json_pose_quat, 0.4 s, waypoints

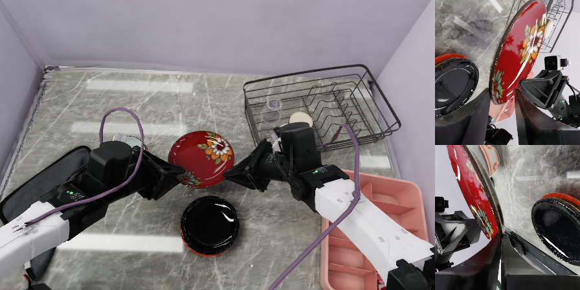R 310 -70 161, 38 72 -58, -31 -49 -81, 4. L 296 55 173, 62 -53 -58, 45 -37 81, 32. Camera 4 -38 827, 49 0 -87, 3 -100 2
{"right": {"position": [0.310, -0.070, 0.161], "rotation": [0.446, -0.859, 0.232, -0.100], "gripper": 0.004}, "left": {"position": [0.296, 0.055, 0.173], "rotation": [0.416, 0.805, 0.376, 0.191], "gripper": 0.032}}

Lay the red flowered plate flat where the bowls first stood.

{"right": {"position": [0.317, -0.069, 0.168], "rotation": [0.455, -0.852, 0.232, -0.116], "gripper": 0.000}, "left": {"position": [0.290, 0.059, 0.172], "rotation": [0.414, 0.806, 0.377, 0.191]}}
